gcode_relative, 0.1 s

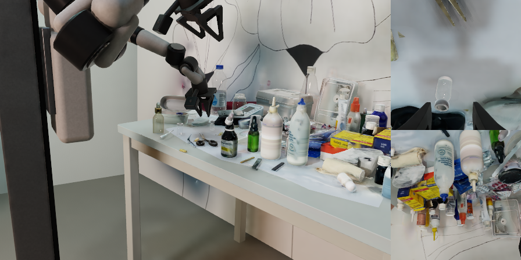R 281 -253 369, 57 1 -82, 2 100 3, 89. L 480 126 73, 28 14 -95, -64 77 -7, 28. Camera -205 -1116 401, 45 85 -27, 89 -46 1

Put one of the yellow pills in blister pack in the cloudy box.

T2 G91 G1 X2.5 Y-10.3 Z0.1 A1.3 B-0.8 C-0.4 S27.7
